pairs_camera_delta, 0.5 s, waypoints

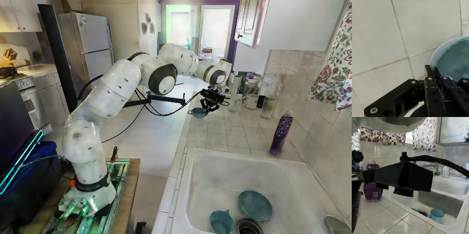R 198 -24 1110, -21 82 54, -88 -40 27, 3. Camera 553, 2 -89 -46

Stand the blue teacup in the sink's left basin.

position x=+8 y=-10 z=-15 rotation rx=-0.5 ry=-0.9 rz=+0.9 grip=-3
